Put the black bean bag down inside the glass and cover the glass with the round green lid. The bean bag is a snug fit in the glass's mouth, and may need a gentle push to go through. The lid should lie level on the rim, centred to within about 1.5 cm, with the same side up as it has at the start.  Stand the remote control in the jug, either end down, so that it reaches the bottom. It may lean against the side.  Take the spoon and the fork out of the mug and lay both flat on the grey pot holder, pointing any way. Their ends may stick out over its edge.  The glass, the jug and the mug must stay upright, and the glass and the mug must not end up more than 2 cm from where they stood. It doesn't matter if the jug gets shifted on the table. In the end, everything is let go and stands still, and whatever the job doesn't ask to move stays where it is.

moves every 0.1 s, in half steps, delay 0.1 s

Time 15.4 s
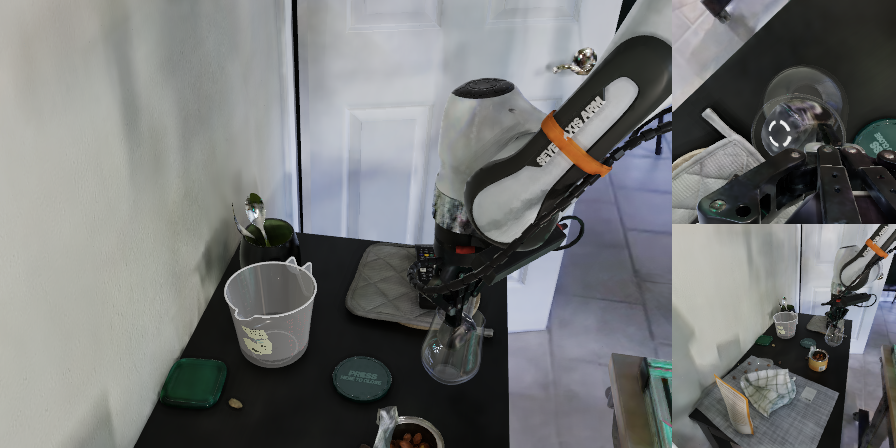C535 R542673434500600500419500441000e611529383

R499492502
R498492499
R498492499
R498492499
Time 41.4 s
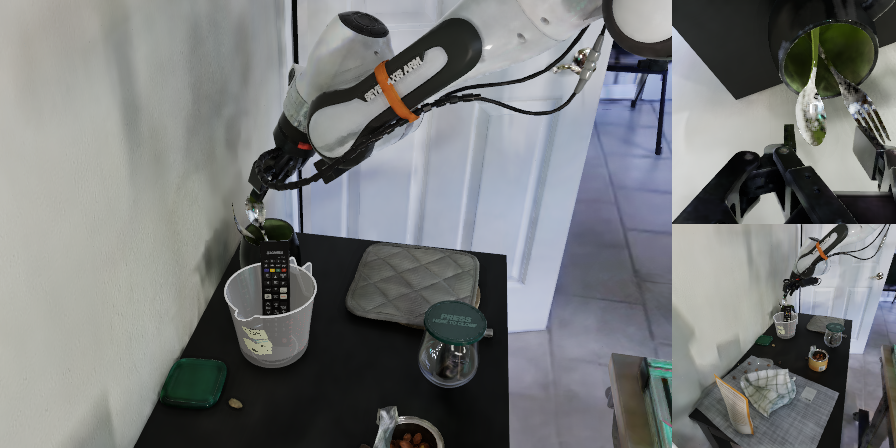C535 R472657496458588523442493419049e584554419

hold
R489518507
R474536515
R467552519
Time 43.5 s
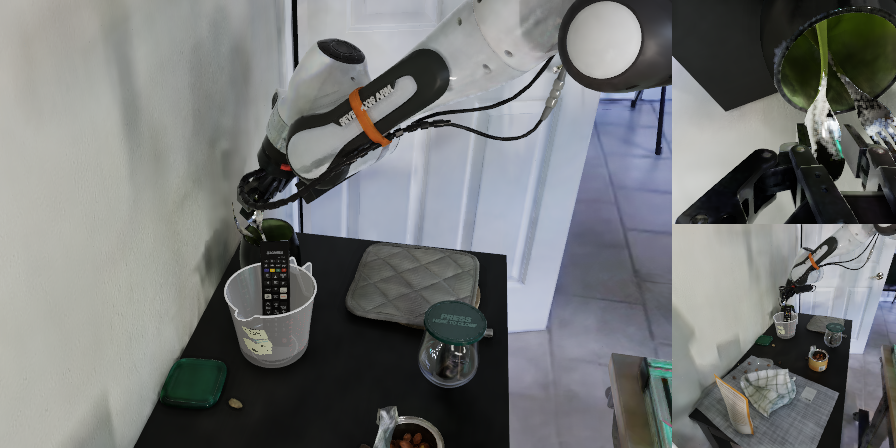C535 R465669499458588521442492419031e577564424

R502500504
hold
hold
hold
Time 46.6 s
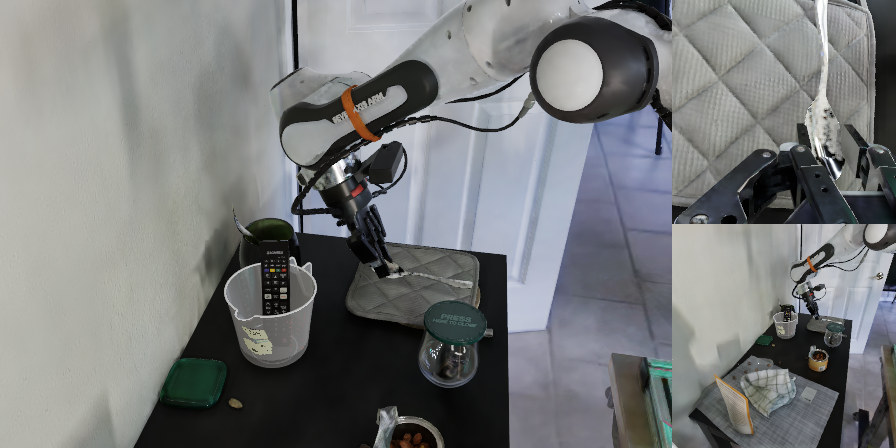C535 R523687480546585475478484404031e574575429

R489522503493494503490
R487510502493494503490
R486500500495494504490
R488496500495494504490
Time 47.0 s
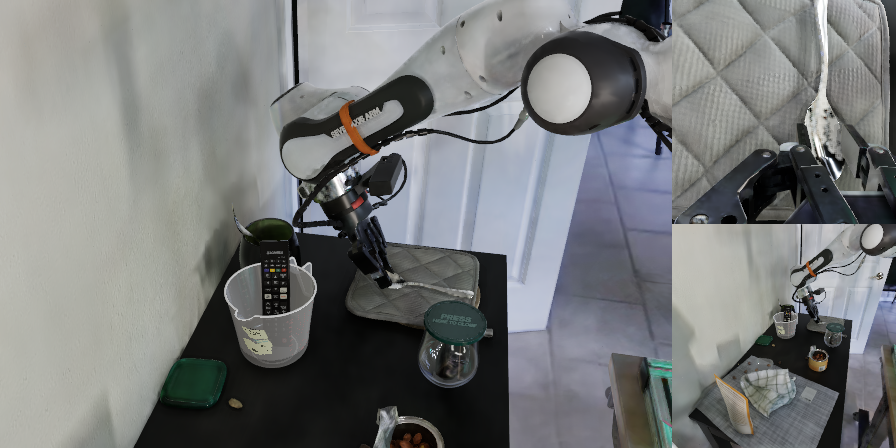C535 R523692480547585475478483404031e573579430

R488496500495494504522
R489496498493496503522
R492496497494496501522
R493498496494498501514
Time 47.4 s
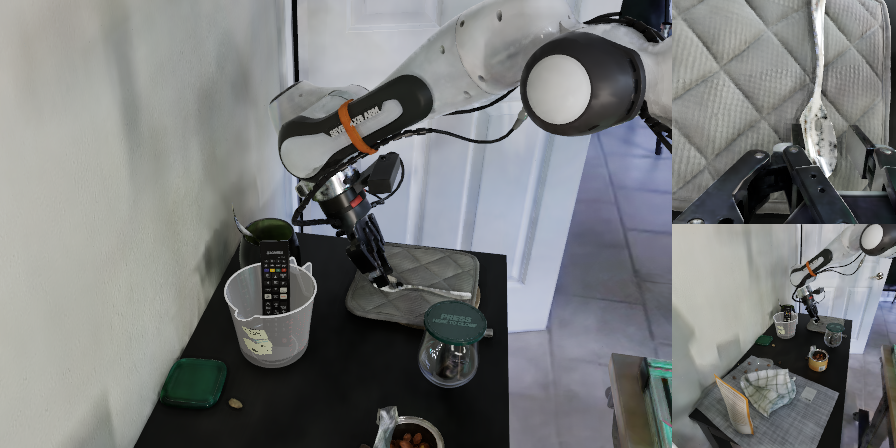C535 R522691481546585475480483404047e573579430

R497498493496500500505
R500498493
R500498493
R500498493
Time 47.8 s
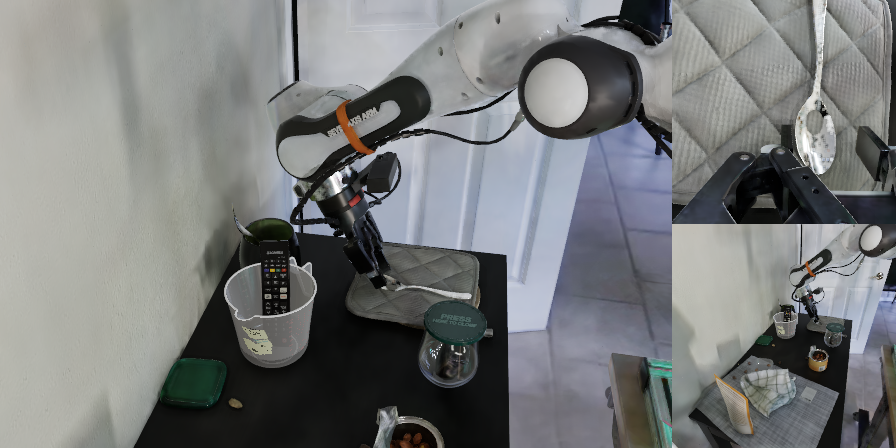C535 R522692481546585475481482404053e572580430

R499498494
R500498496
hold
hold
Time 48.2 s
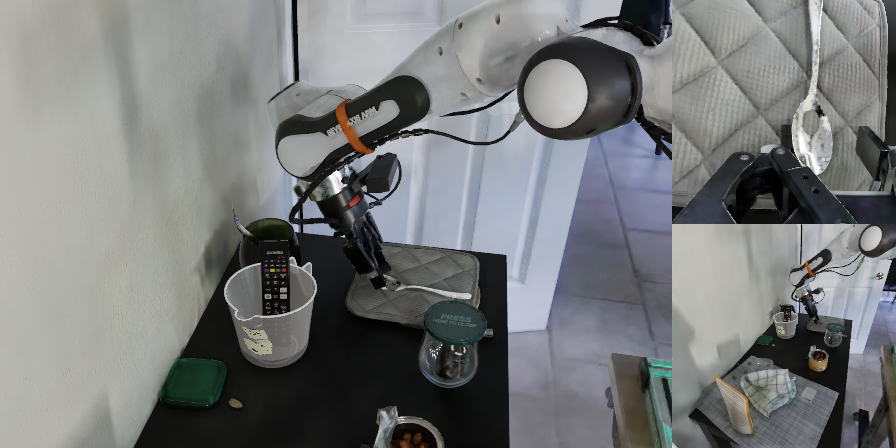C535 R522691480546585474480481404053e572580430

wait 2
R492472505
R482446510
R467408512504494509500
R454378514506488520500
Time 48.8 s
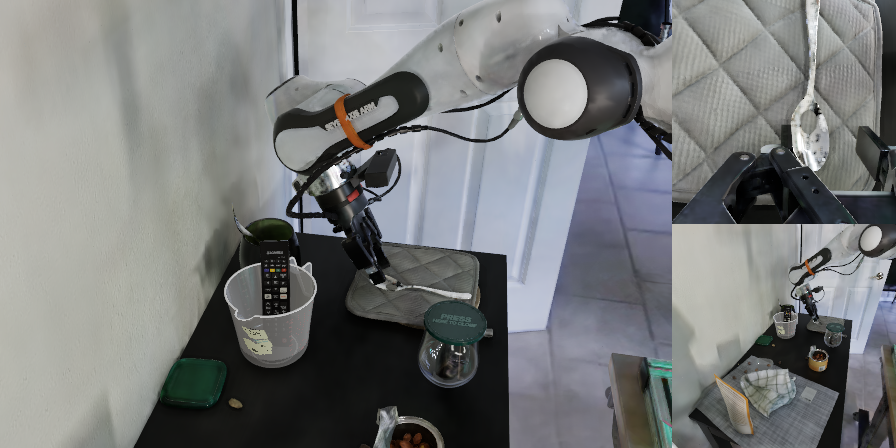C535 R520688481546585474480481404053e573579430

R431380513510480537492
R413392515513472551492
R404414514513468562494
R407432513511466566500
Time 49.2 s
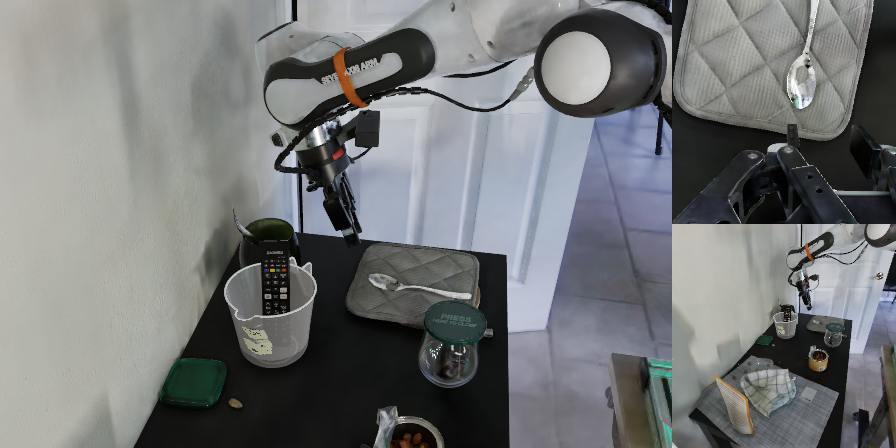C535 R504670485527595483496484401044e576570427

R411440511510466567500
R410442512509466569500
R408440511506468570500
R407436510503470570500
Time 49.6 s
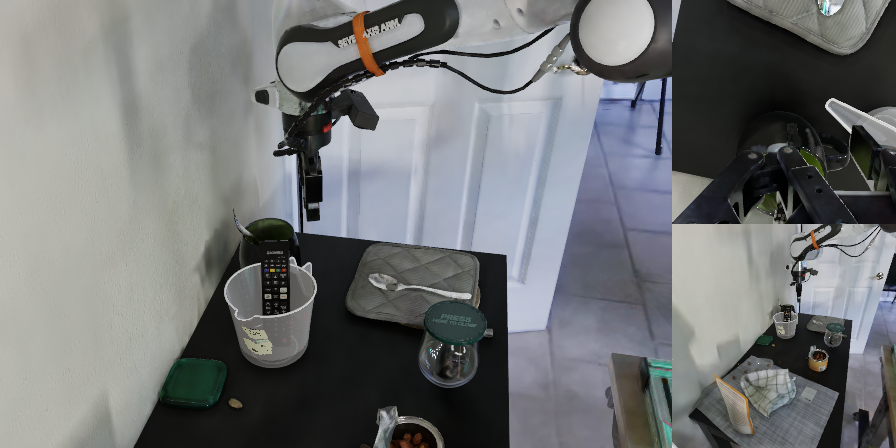C535 R487660489494599488518489402044e582563426

R404440511502472569500
R398446512499472570500
R415486504499480551500
R430526499500488535500
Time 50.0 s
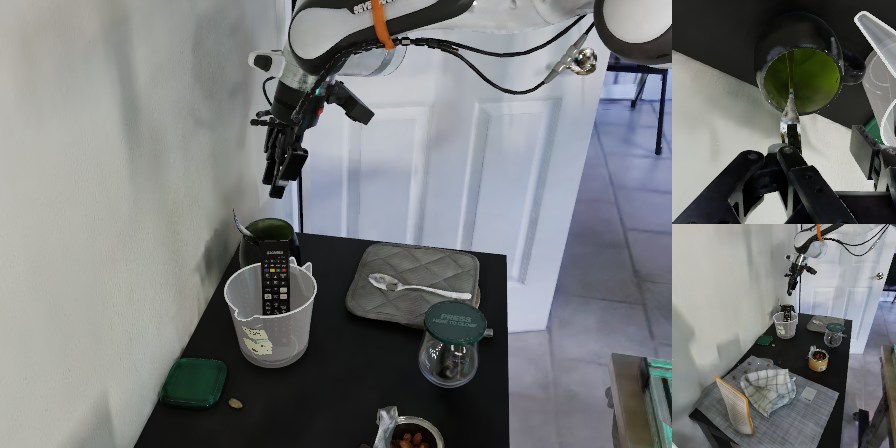C535 R472651490463592484534497406044e587562429

R452536498502494520500
R467526501502496513500
R480508506502498508500
R486496510503500507500
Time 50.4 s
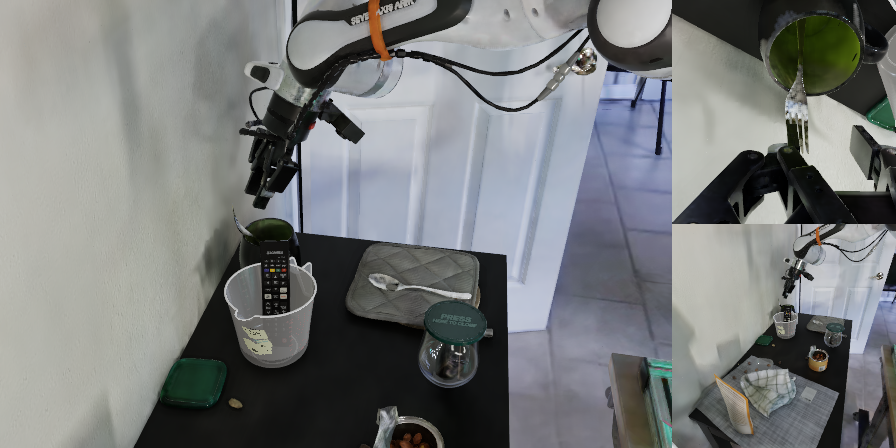C535 R468657488459589482536498407044e586566432

R488492511504500505500
R490494508504500505500
R491498506
R495500504
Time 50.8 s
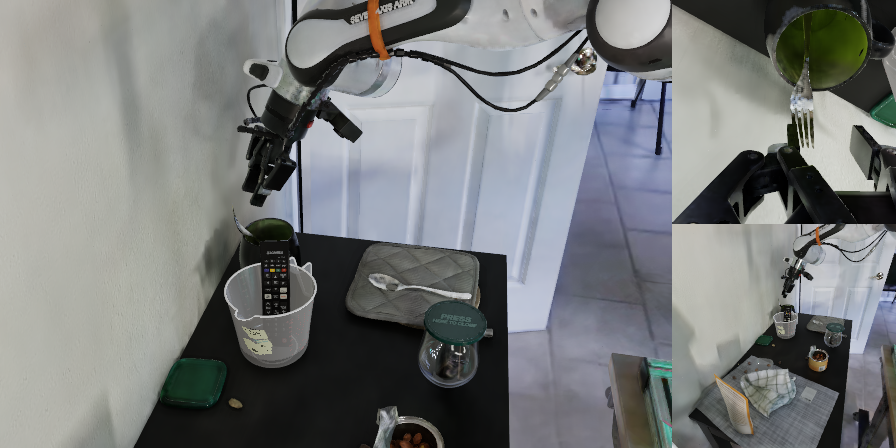C535 R467656489457589482537499407044e586566432

hold
hold
hold
hold
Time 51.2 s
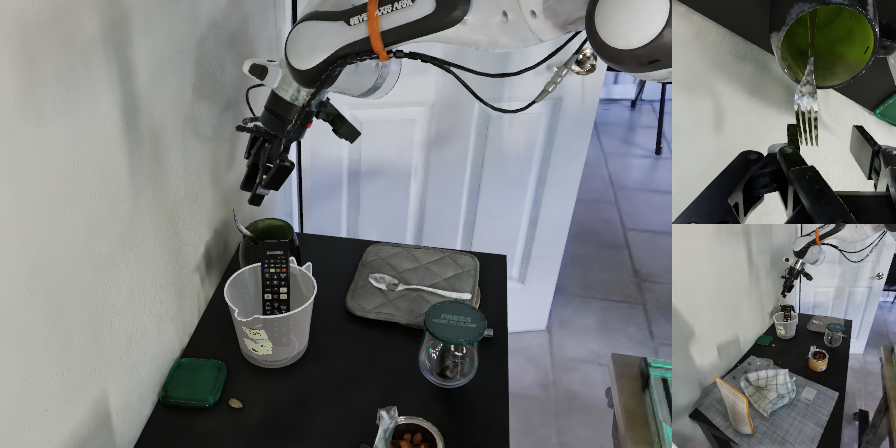C535 R466656490456588483536500407044e586567432

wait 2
R494518499500512500500
R482536498500524500500
R476552492498522499500
R473560486499516497500
R475562487500510496500
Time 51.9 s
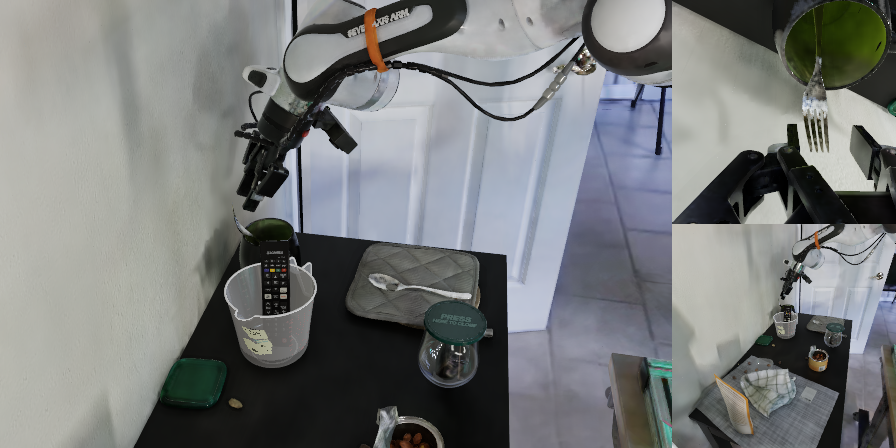C535 R463661490453587486530500404044e585569433

R475560491500508496500
R483540497501506494500
R490522505503506495500
R495508509503506495500
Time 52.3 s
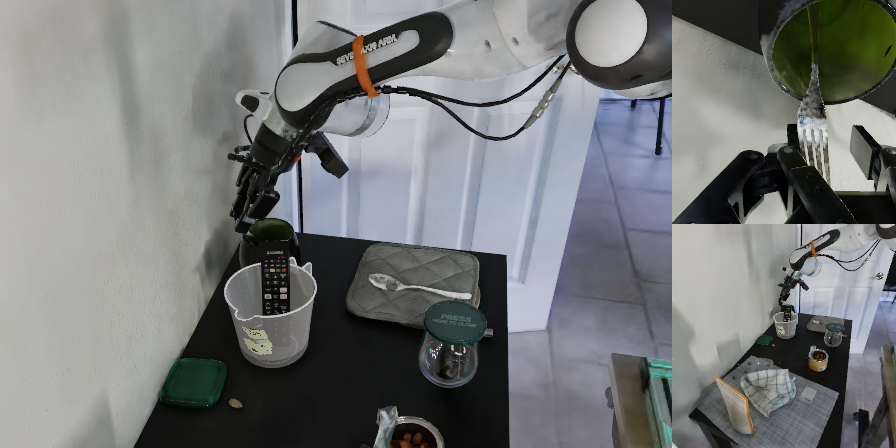C535 R460668487453587485528499404044e582572433

R496502510503506495500
R499498509503504495460
R500496507503504495460
R501498506503504495460
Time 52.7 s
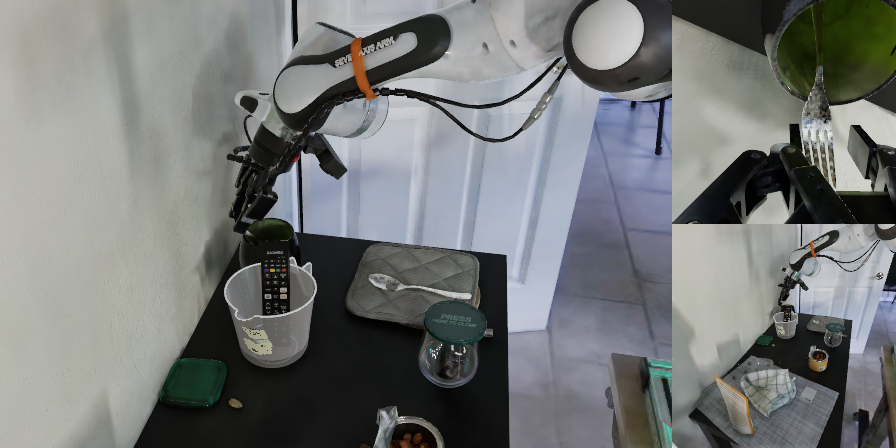C535 R460668488453587486527500404032e582572433

R502500504503502495469
R503500502503502495478
R503500502503502495478
R503500502503502495478
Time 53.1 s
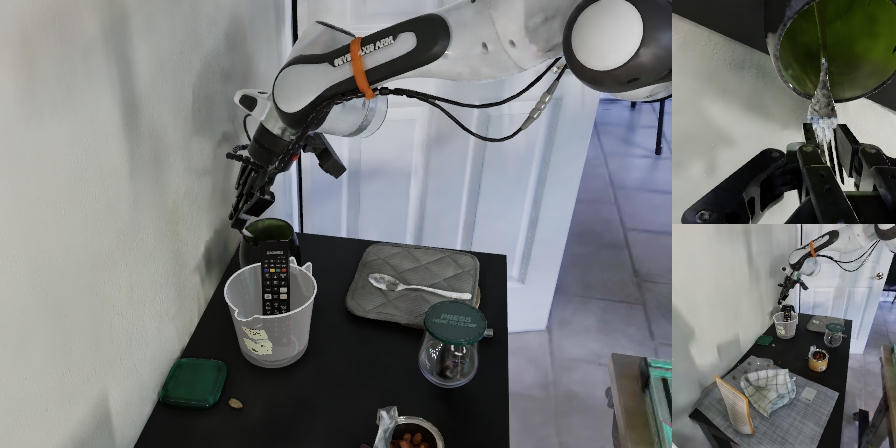C535 R459667489453587487527500404022e582572433

R504500500
R504500500
R507500500
R507500500
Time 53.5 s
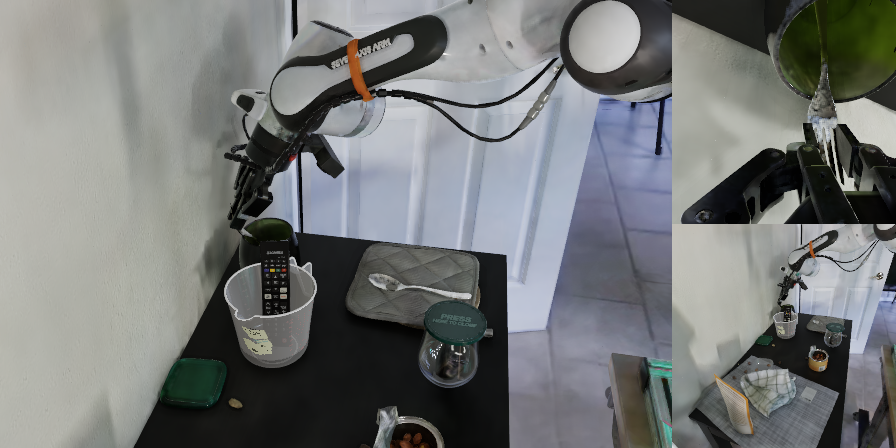C535 R459668489454588488526500403022e581572432

R507500500
R507500500
R507500497
R505500496
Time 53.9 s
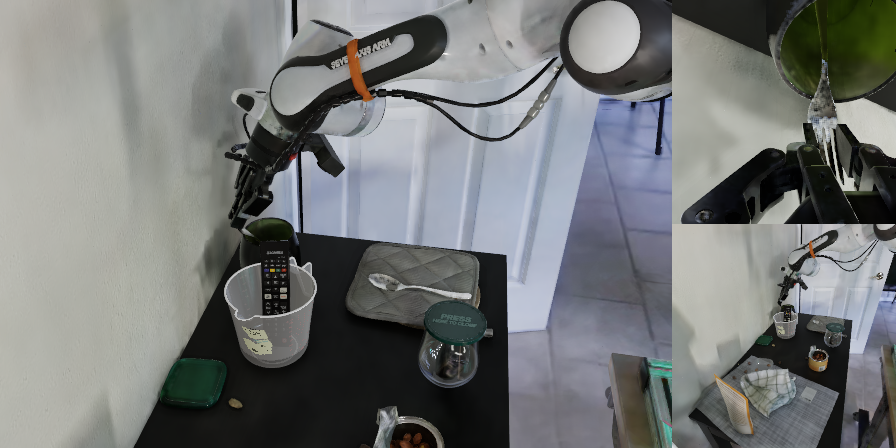C535 R459667489454588489526501403022e581571432

R505500496
R503464492
R499428490
R498386485
R495358481
R502348478498502496490
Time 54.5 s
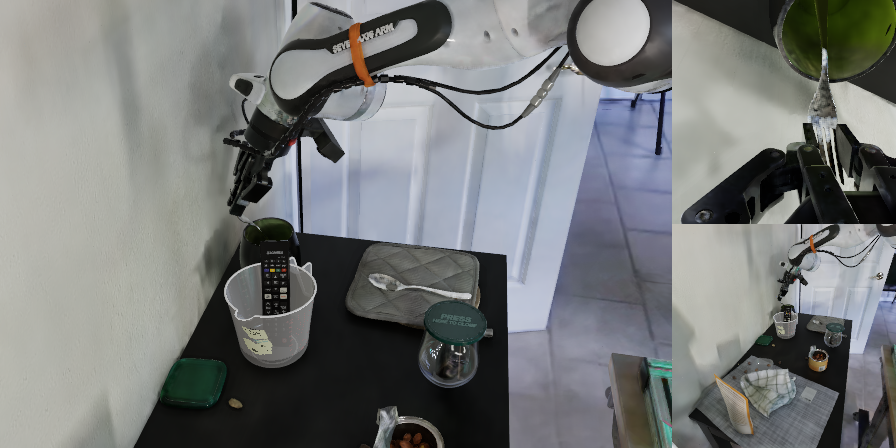C535 R460659489455589489526502403022e582568430

R506348475497504493490
R551418487501514475490
R592488500505522458490
R623556510508528446490
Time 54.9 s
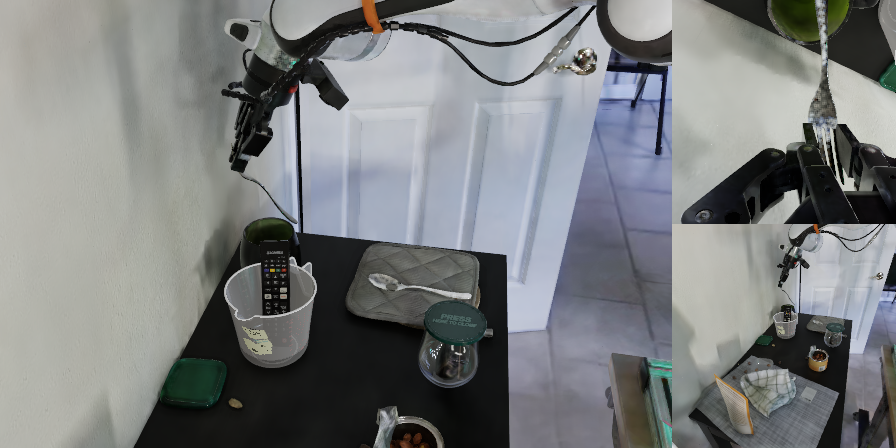C535 R464639488462592492522501402022e584559424

R636592512506530440490
R640606506505532439490
R638604505502532440490
R636600504499532441490
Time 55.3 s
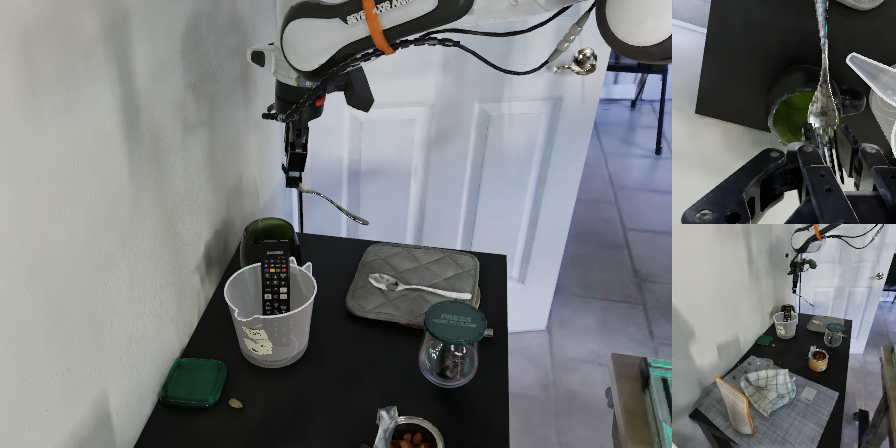C535 R487652492493600500505501400022e583556421

R632600504496530441490
R625606507494530442490
R620612508492530441490
R592622510489524449490
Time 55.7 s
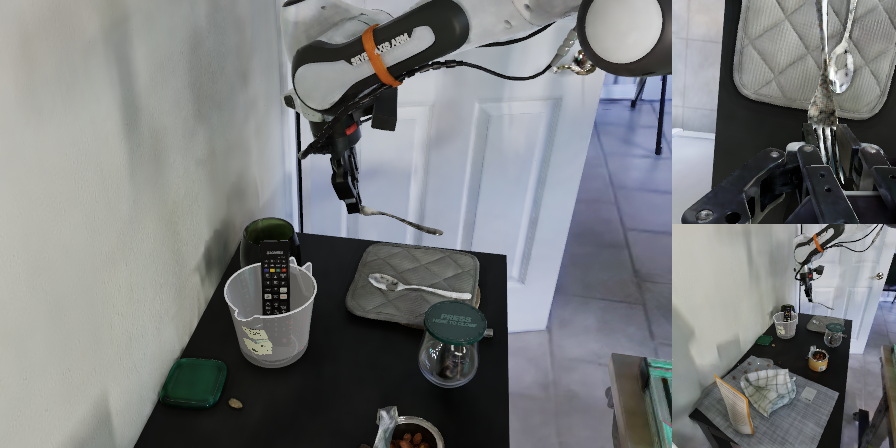C535 R516667494530595497485501401022e580561422

R566632511490520459490
R522626506492512474490
R494614501494506487490
R473592498
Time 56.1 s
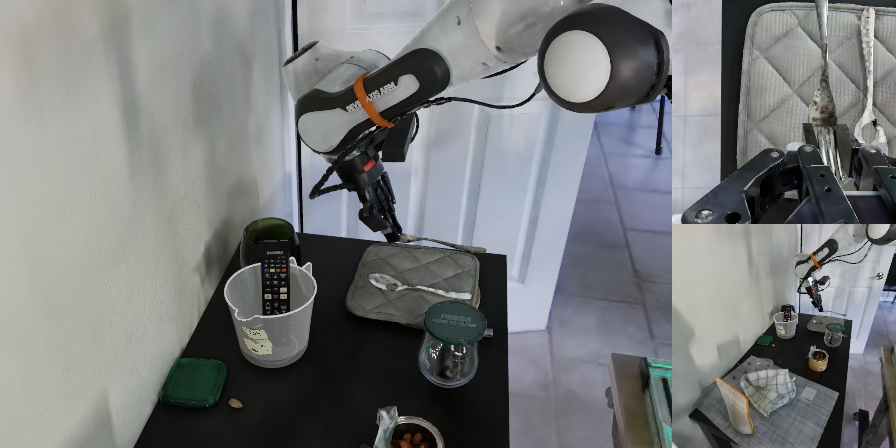C535 R528684495546588490476502403022e575571427

R468574494
R467550496
R469534497
R469524497
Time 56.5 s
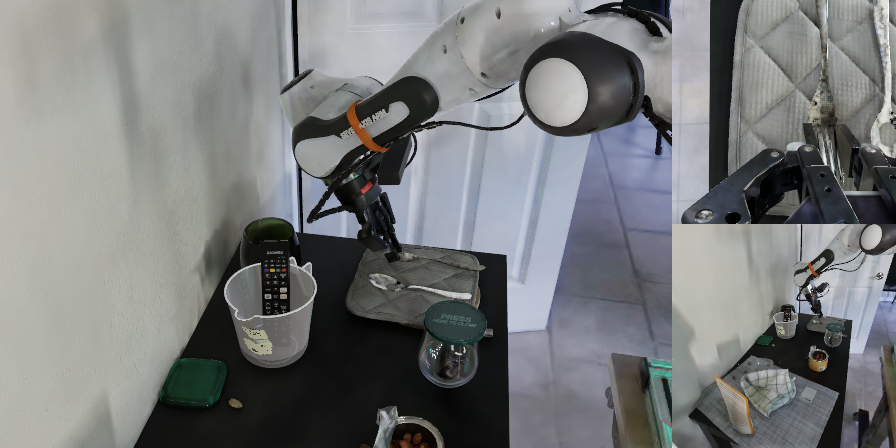C535 R528690495547587489475502403022e573577428

R470520495498496503490
R471520494498496503522
R476520492498496503522
R483516494496498502522
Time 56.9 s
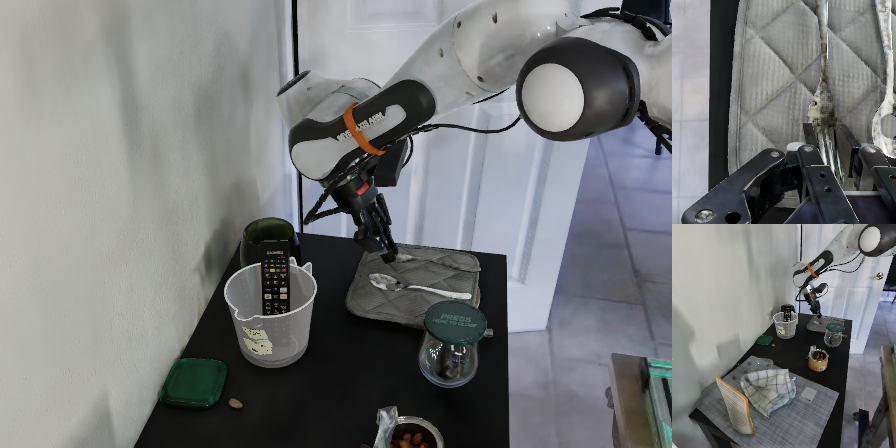C535 R526691495547588490476502403026e572578428

R490510496498498503514
R496504500498500503505
hold
hold
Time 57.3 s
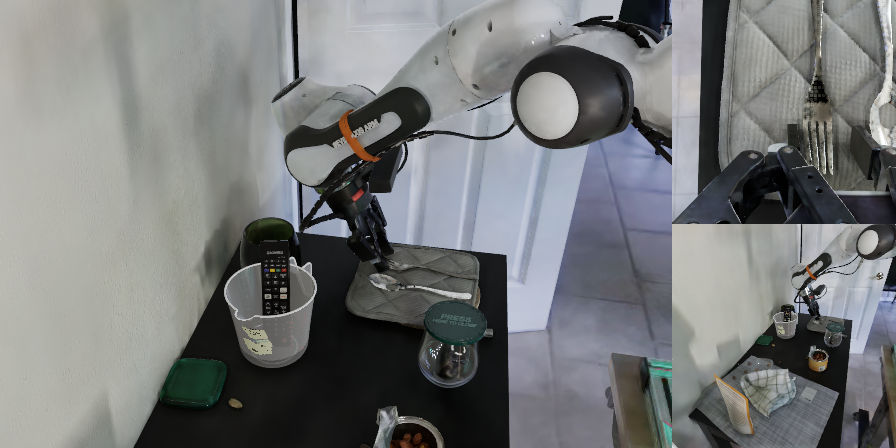C535 R524693495547588490477501403044e571580429

hold
hold
hold
hold
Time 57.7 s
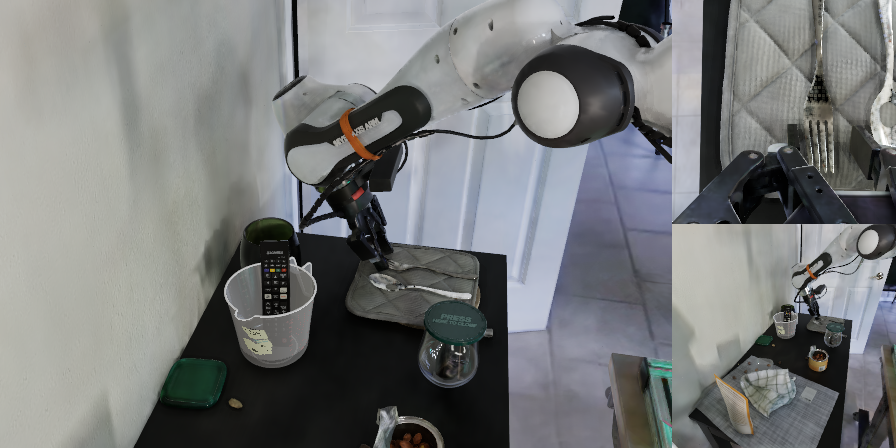C535 R524693495546588490476501403044e571580429

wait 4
R493470500
R483440501
R485392502500500500540
R489354498498500499540
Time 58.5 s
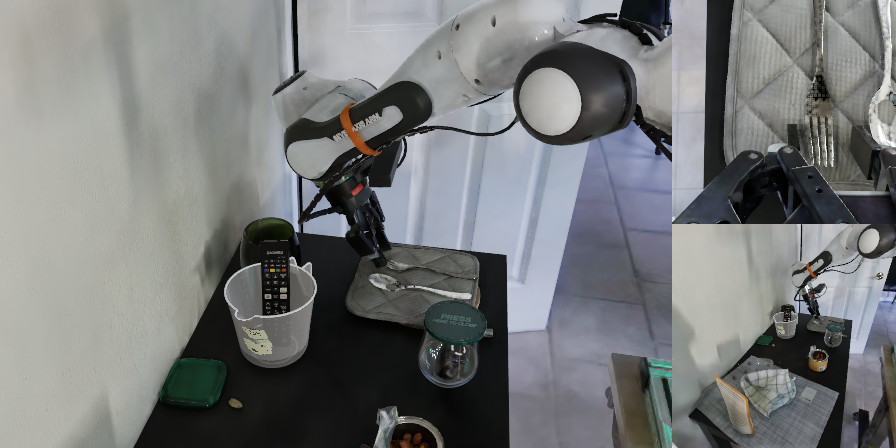C535 R522688496545589490477501403047e572578428

R497352493498500496540
R499366490498502496532
R502416489498502496522
R502460489498502496513
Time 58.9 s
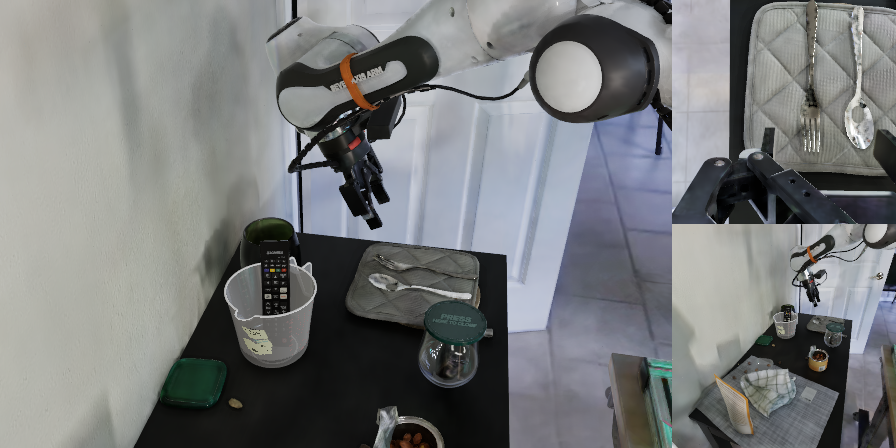C535 R521667497544589491477501403084e574572426

R502490489
R502502489
R502502489
R502502489
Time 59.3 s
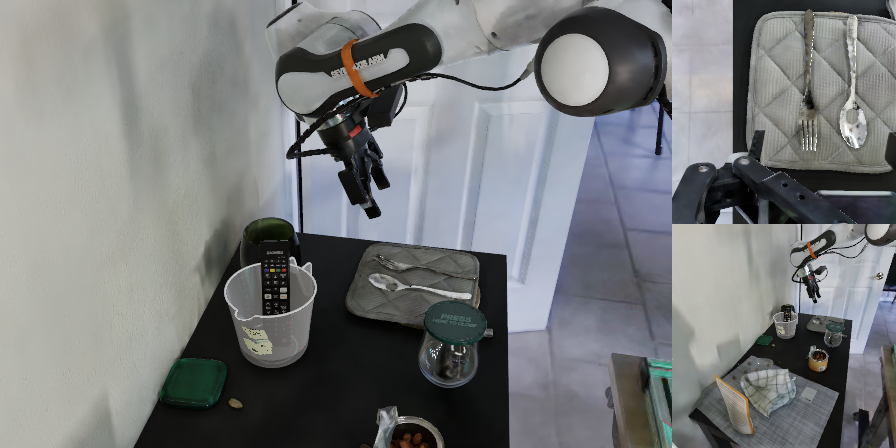C535 R522665496545589490477501403088e574570425

R500502493
hold
hold
R500500504
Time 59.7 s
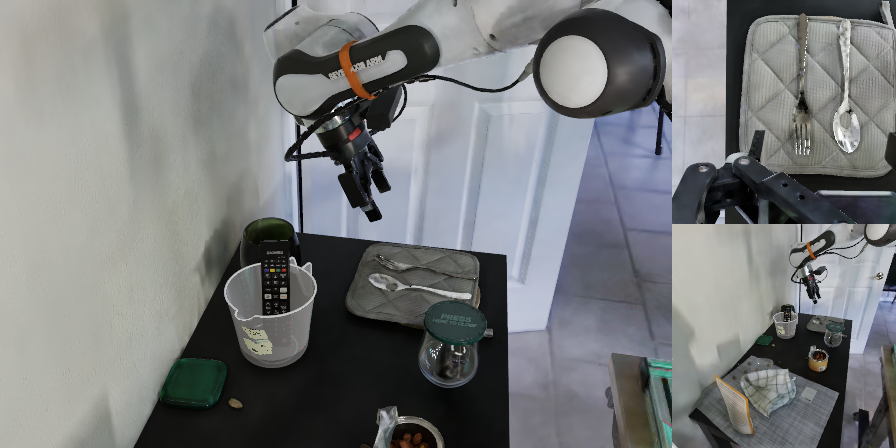C535 R522666495546588489477500403088e574570425

R497500505
R498500503
hold
hold
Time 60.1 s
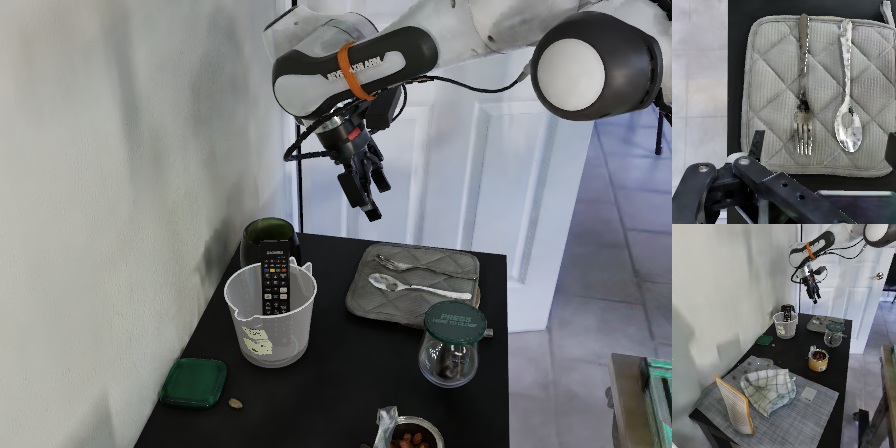C535 R522666495546588489476501403088e573571425

hold
hold
hold
hold
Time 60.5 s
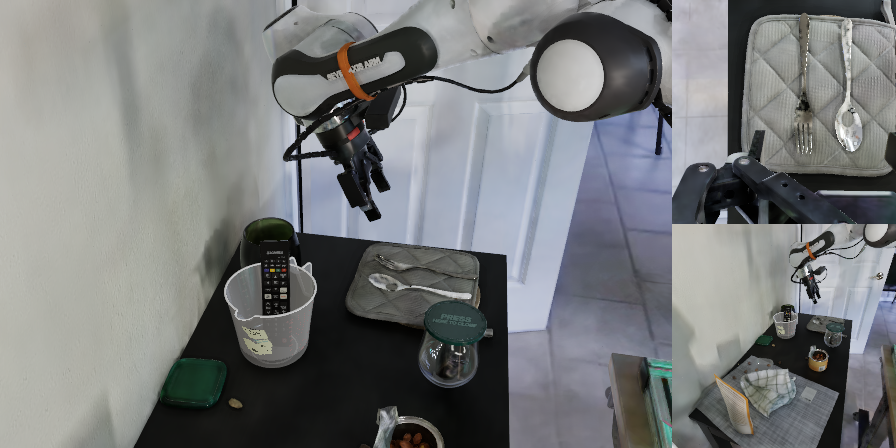C535 R521666495546588489476501403088e573571425

hold
hold
hold
hold
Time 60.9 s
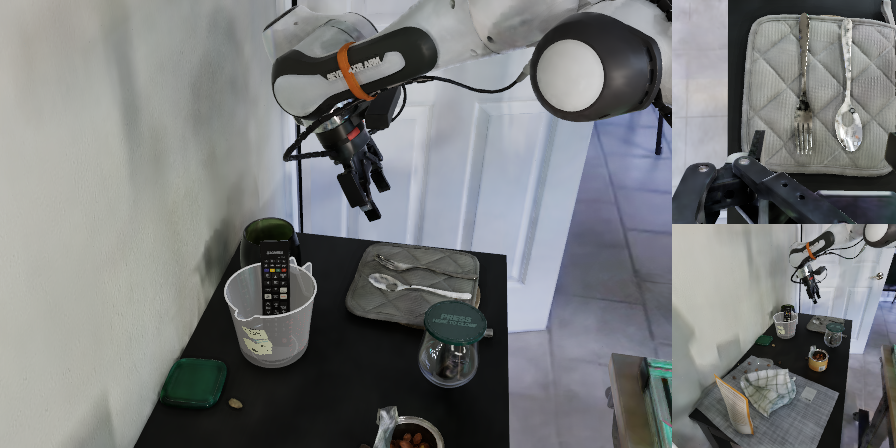C535 R521666495546588489476501403088e573571425

hold
hold
hold
hold
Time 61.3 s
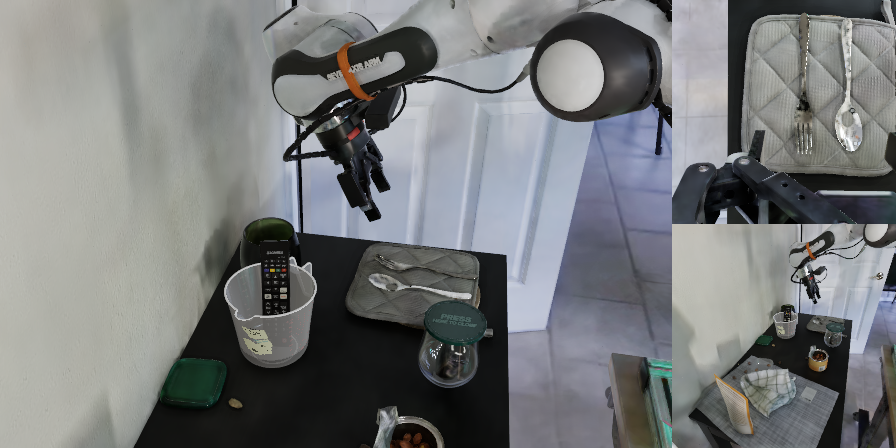C535 R521666495546588489476501403088e573571425

done
